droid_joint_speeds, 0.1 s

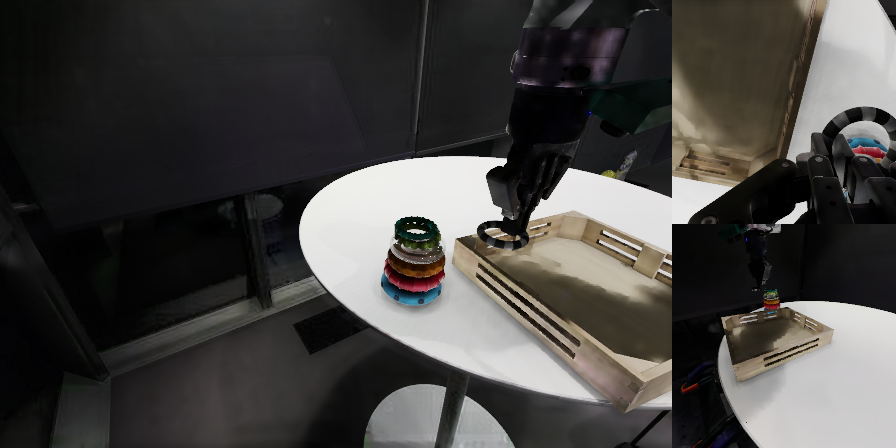R joints 12 -2 9 -131 -1 129 21, 483 177 148, 2 0 -100, 0 100 0, 11. Camera 278 557 360, 77 -42 -48, -50 -86 -4

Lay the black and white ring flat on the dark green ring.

[0.01, 0.36, 0.02, 0.55, -0.07, -0.20, 0.07, 1.00]
